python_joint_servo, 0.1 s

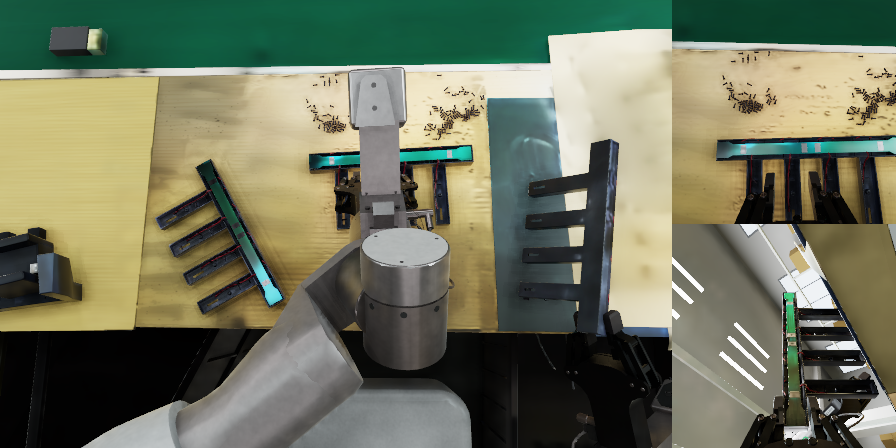R joints -15 40 -37 -69 140 22 67, 358 -274 77, 93 25 27, 9 57 -82, 23. L joints -38 -6 59 -63 -79 27 69, 522 -45 44, 57 3 -82, 5 -100 0, 31. Camera 360 -38 612, 19 6 -98, 1 -100 -6
right.servo_j([-0.268, 0.691, -0.649, -1.208, 2.452, 0.379, 1.170])
right.gripper.move(0.023)
left.servo_j([-0.666, -0.112, 1.038, -1.091, -1.381, 0.479, 1.207])
left.gripper.move(0.031)

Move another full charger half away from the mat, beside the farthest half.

right.gripper.move(0.000)
left.servo_j([-0.684, -0.112, 1.077, -1.049, -1.403, 0.445, 1.176])
left.gripper.move(0.030)
